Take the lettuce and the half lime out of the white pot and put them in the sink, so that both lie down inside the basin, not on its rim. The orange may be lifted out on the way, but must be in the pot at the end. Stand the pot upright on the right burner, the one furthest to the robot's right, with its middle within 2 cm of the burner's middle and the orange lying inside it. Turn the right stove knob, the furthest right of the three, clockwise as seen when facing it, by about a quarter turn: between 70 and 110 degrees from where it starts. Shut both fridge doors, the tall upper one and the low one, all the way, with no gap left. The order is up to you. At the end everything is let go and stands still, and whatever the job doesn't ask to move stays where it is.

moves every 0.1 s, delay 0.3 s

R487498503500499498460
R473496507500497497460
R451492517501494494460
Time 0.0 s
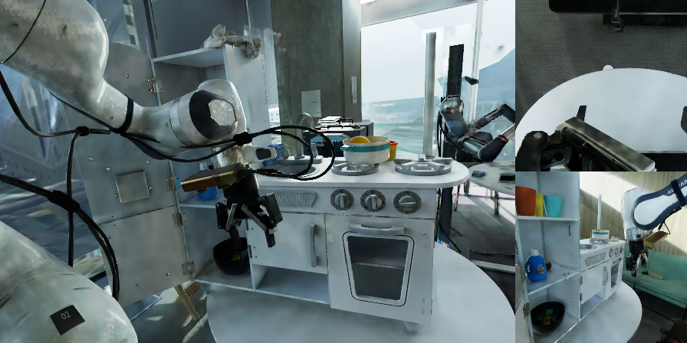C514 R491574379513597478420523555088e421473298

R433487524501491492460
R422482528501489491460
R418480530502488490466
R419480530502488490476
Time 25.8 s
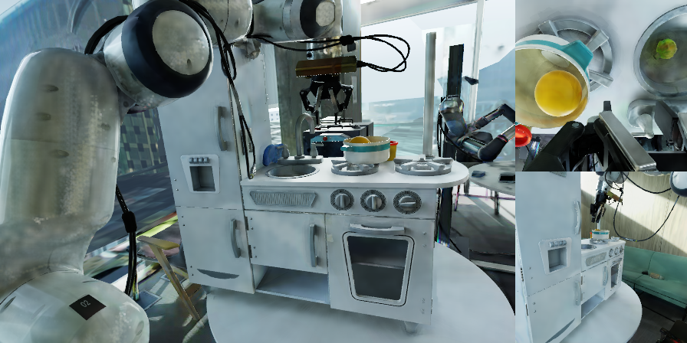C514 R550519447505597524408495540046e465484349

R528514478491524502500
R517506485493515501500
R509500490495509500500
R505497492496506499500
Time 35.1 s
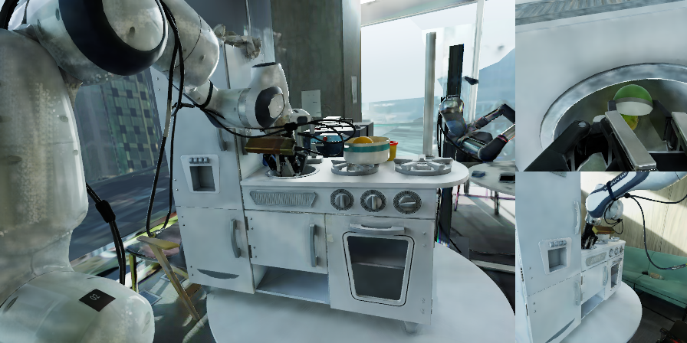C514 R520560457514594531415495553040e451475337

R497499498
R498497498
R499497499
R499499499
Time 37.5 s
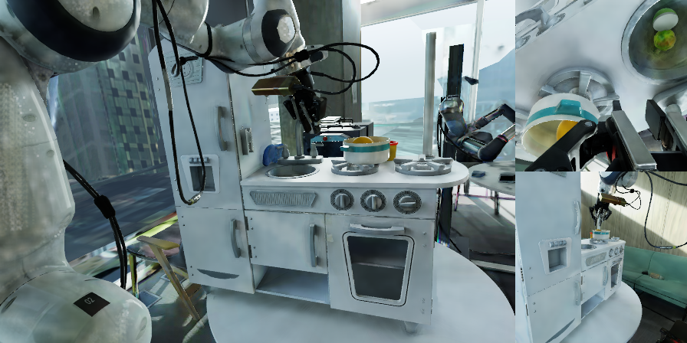C514 R540521441528592526446493584028e450472329

R564520479494529499500
R555520479494525499500
R537512485495518499500
R524504490496512499500
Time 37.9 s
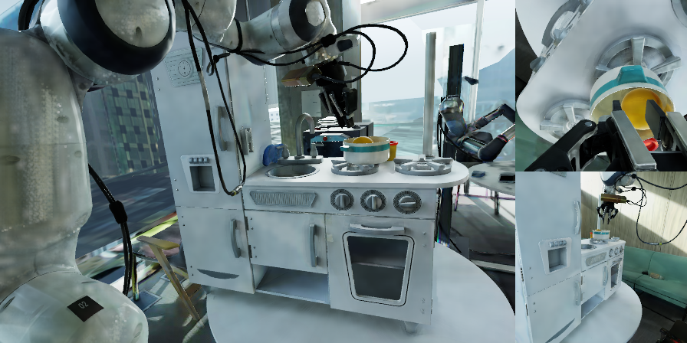C514 R560521433532594513475495597029e457476337

R514498495496508498500
R509496496497506498500
R508497495497505498500
R507498495496505498500
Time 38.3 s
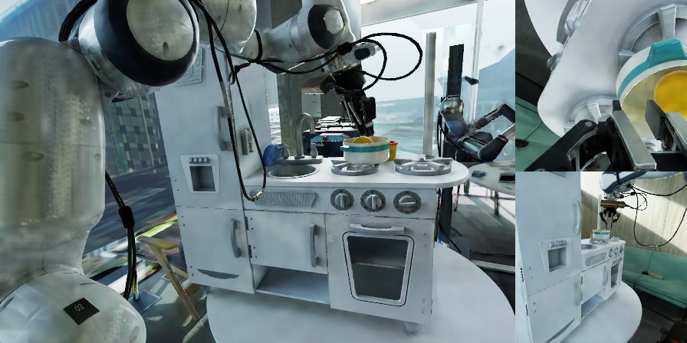C514 R569526429533594507488497599029e462479342

R507499497497504499500
R505500499498503499500
R504501500
R502501500
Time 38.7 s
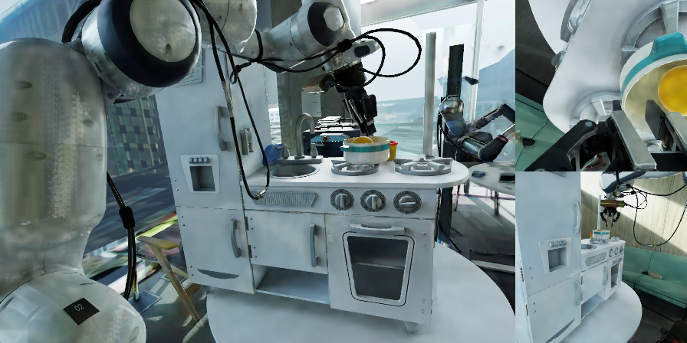C514 R570525428534594504492499600029e462480343

hold
hold
hold
hold
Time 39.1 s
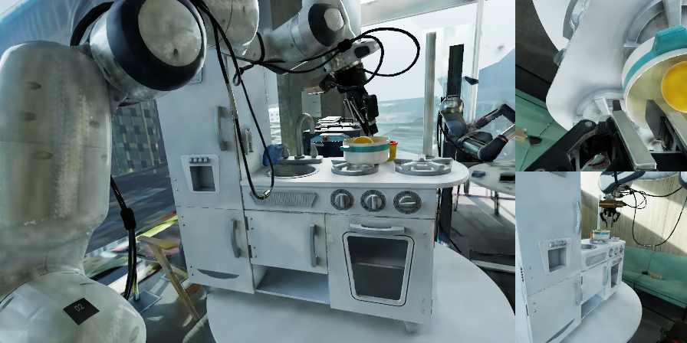C514 R571526428535594502494500600029e463481344

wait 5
R501508499
R504516499
R507524499
R510530501
R513532503
R513532505
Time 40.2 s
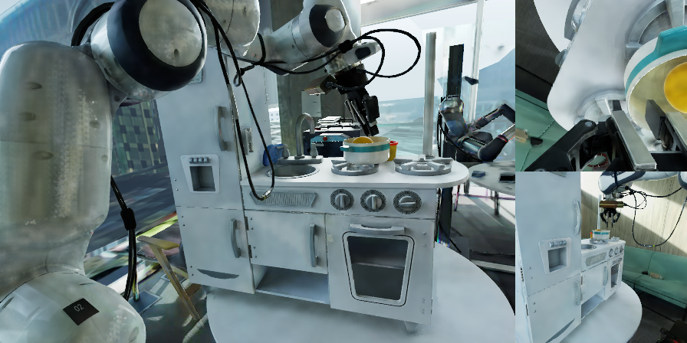C514 R572527428534594501494501600029e464481344

R510523505
R507514505
R504506504
R503502504
